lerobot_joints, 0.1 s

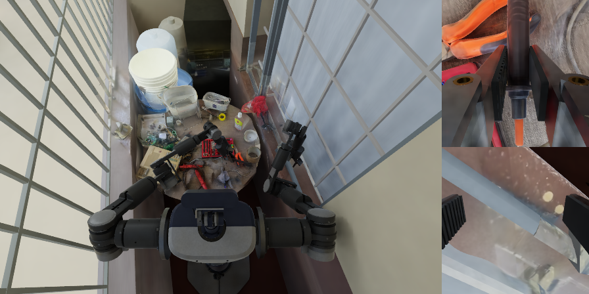R joints -56 100 109 -104 153 -130 13, 462 -428 115, 2 -3 -100, 68 74 -1, 74. L joints -141 -111 149 -47 -53 77 51, 518 -99 47, -12 -40 -91, -96 27 1, 16. Camera -151 -33 1369, 50 0 -87, -1 -100 -1
{"right_j1.pos": -55.6, "right_j2.pos": 99.7, "right_j3.pos": 109.1, "right_j4.pos": -103.8, "right_j5.pos": 153.1, "right_j6.pos": -130.3, "right_j7.pos": 13.1, "right_grip.pos": 99, "left_j1.pos": -141.4, "left_j2.pos": -111.5, "left_j3.pos": 148.7, "left_j4.pos": -47.2, "left_j5.pos": -52.8, "left_j6.pos": 76.9, "left_j7.pos": 51.1, "left_grip.pos": 22}

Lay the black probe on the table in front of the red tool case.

{"right_j1.pos": -55.6, "right_j2.pos": 99.7, "right_j3.pos": 109.1, "right_j4.pos": -103.8, "right_j5.pos": 153.1, "right_j6.pos": -130.3, "right_j7.pos": 13.1, "right_grip.pos": 99, "left_j1.pos": -141.9, "left_j2.pos": -110.3, "left_j3.pos": 148.6, "left_j4.pos": -50.1, "left_j5.pos": -53.2, "left_j6.pos": 78.6, "left_j7.pos": 49.3, "left_grip.pos": 14}
